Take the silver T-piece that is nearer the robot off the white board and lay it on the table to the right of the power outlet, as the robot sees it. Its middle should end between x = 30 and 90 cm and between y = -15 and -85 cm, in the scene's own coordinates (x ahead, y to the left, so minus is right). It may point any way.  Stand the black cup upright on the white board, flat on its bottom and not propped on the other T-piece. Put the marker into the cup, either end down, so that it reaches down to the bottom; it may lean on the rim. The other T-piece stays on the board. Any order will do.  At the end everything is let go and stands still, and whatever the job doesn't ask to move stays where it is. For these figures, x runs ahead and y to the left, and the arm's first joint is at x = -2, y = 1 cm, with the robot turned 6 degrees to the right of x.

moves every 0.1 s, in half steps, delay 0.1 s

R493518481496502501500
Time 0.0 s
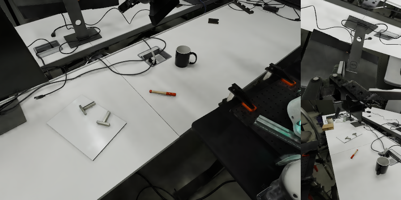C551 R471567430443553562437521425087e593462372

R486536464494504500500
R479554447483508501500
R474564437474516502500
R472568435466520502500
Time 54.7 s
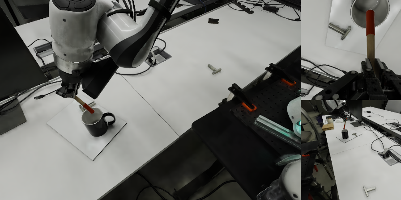C551 R428608345456588515467500406011e549489362

R516554484513500533490
R516554482508500528490
R512554483504500520490
R502542486502502513490
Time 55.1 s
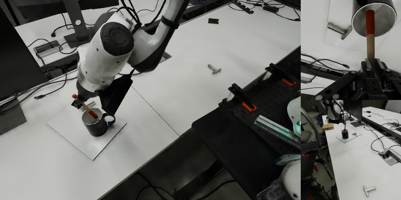C551 R433616343443580519468500405011e548491361

R494544492502502507490
R490544493
R487544494
R485540495
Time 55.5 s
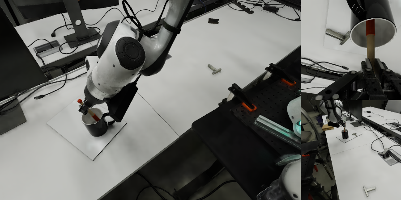C551 R435621342442579520468500405011e547493362

R482536497
R478534497
R477532499
R477532499
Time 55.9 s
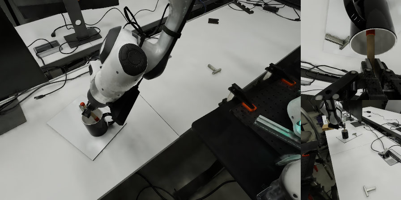C551 R435624342442579520468500405011e547496362

R477534499
R478530497
R478524497
R478520497
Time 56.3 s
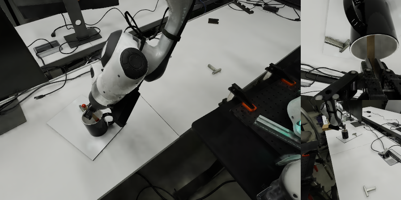C551 R436627342442579519468500405011e547498363

R475514499
R475514499
R476512497
R480512496
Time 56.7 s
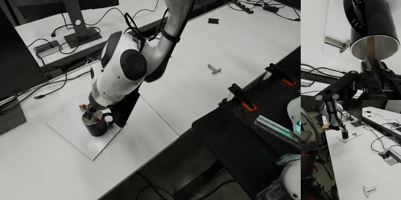C551 R435627343442579520468500405011e546499362

R485510495
R490506497
R496500499
hold
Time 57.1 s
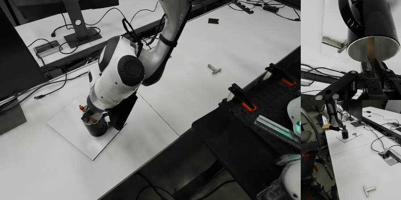C551 R433630342441578521467500406011e545501362

R502494501
R502494501
R504496501
R504496501
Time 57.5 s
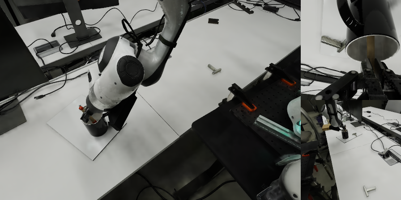C551 R432629342441578521467500406011e545502362

R506498502
R506498502
R506500500
R505500497
R505500497
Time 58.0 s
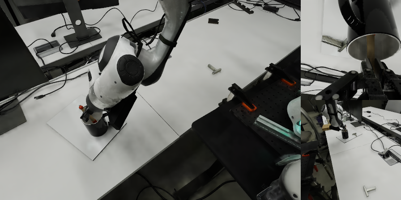C551 R432629342441578521467500406011e545502362

R503500499
R502498501
hold
R502498501500500500535
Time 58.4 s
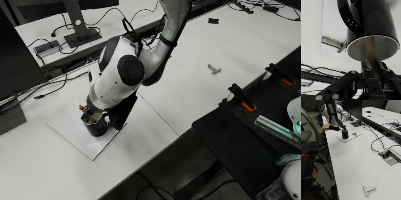C551 R433629342441578520467500406011e545502362

R502498501502500501535
R500498500502500501535
R500498500500500500524
R500498500500500500515
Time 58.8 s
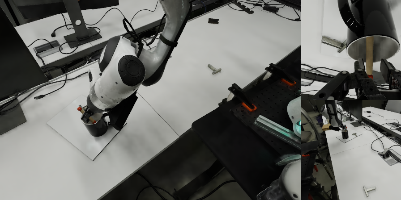C551 R433629342441578521467500406041e545502362

R499498502500500500505
hold
hold
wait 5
R516476495500500500540
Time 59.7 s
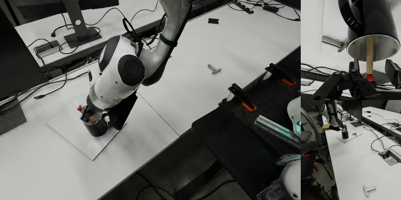C551 R433629342441578521467500406046e546501363

R531454489500500500540
R542412486500500500538
R548378488500502500528
R544374495501504498518
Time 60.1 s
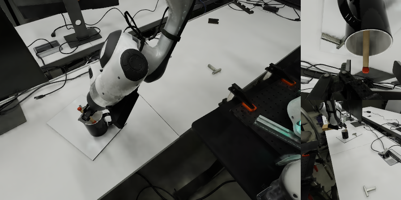C551 R435620340440577519469499405078e549494363

R540382498501506498509
R532422499
R526458498
R520486498
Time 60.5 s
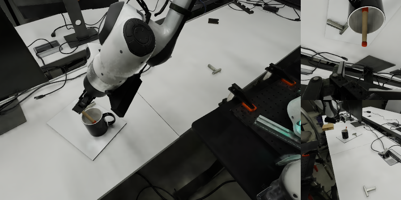C551 R439605340439577521468501405087e553482362

R513500498
R507502498
hold
hold
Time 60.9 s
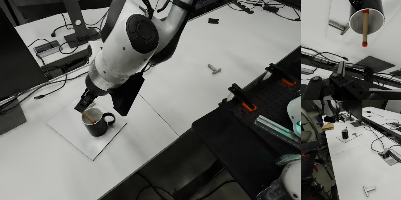C551 R440605339440578521467500405087e554480361

hold
hold
hold
hold
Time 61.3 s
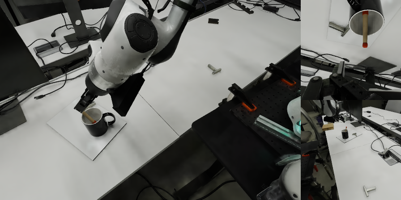C551 R440605339441578521466500406087e554480361

hold
hold
hold
hold
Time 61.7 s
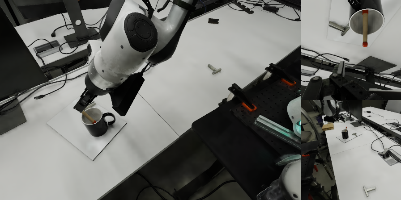C551 R440605339441578521466500406087e554479361

hold
hold
hold
hold
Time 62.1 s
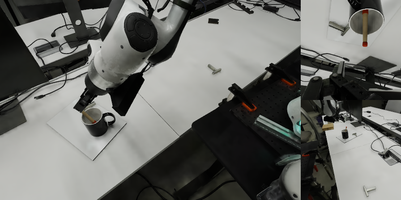C551 R440605339441578521466500406087e554479361

hold
hold
hold
hold
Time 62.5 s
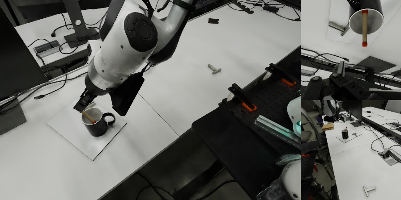C551 R440605339441578521466500406087e554479361

hold
hold
hold
hold
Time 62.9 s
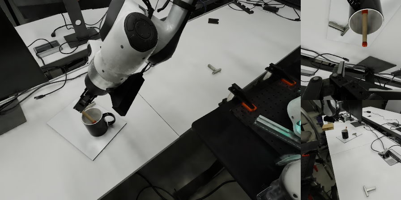C551 R440605339441578521466499406087e554479361

done
